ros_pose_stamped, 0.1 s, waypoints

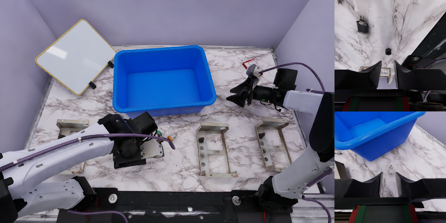R 407 -242 68, 44 84 -32, 89 -46 -2, 42. L 127 186 61, -1 1 -100, -98 -19 1, 39. Camera -24 32 715, 47 0 -89, 1 -100 1
right_pose: {position: {x: 0.4071, y: -0.2418, z: 0.0678}, orientation: {x: -0.697, y: -0.415, z: -0.496, w: 0.309}}
right_gripper: {position: 0.0423}
left_pose: {position: {x: 0.1271, y: 0.1859, z: 0.0614}, orientation: {x: 0.772, y: -0.635, z: -0.006, w: 0.001}}
left_gripper: {position: 0.0395}

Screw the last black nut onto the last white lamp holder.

right_pose: {position: {x: 0.4150, y: -0.2377, z: 0.0469}, orientation: {x: -0.705, y: -0.406, z: -0.501, w: 0.296}}
right_gripper: {position: 0.0520}
left_pose: {position: {x: 0.1258, y: 0.1863, z: 0.0424}, orientation: {x: 0.773, y: -0.634, z: -0.009, w: -0.005}}
left_gripper: {position: 0.0516}
